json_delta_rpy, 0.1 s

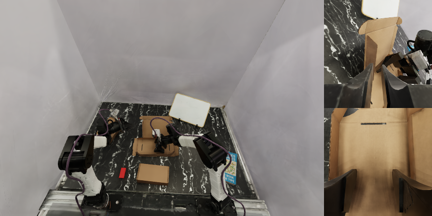R 335 43 21, -2 86 -51, 100 2 1, 64. L 411 196 154, 63 -77 -8, -52 -51 68, 12. Camera -104 6 887, 68 0 -73, 3 -100 3

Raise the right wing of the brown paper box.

{"left": {"position": {"x": -5.1, "y": 1.2, "z": 1.7}, "rotation": {"roll": 1.2, "pitch": 1.4, "yaw": 0.7}, "grip": 0.03}}
